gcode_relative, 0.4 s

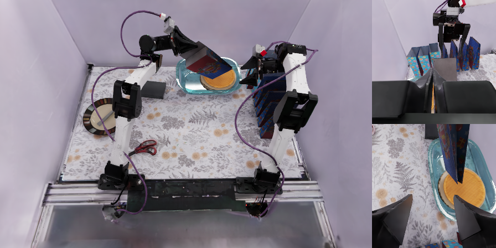R 438 -220 250, 17 92 -35, 98 -13 15, 69. L 499 -4 353, -4 -97 23, -99 1 -14, 2. Camera -220 27 942, 49 0 -87, 2 -100 1

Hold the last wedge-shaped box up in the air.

T1 G91 G1 X0.6 Y-0.3 Z-0.5 A0.2 B-0.1 C0.0 S69.5
T2 G91 G1 X-6.3 Y-7.4 Z-7.2 A0.2 B-0.5 C-1.9 S0.0
